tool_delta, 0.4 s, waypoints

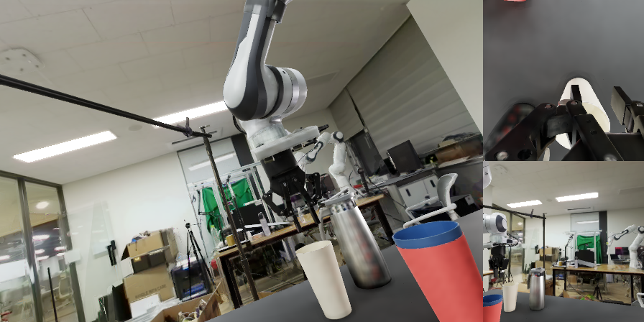R 127 58 522, 8 100 -2, -100 8 2, 36. Camera 272, 7 -21 97, 95 32 0

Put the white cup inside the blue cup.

R446526516505498502499
